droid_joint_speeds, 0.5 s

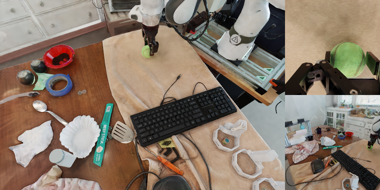R joints -18 9 -17 -147 5 155 -20, 362 -264 58, -1 1 -100, 35 93 1, 62. Camera 772 128 638, -32 -34 -88, -74 67 1

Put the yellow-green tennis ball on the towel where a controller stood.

[-0.01, 0.06, 0.02, 0.01, 0.05, 0.06, -0.04, 0.74]
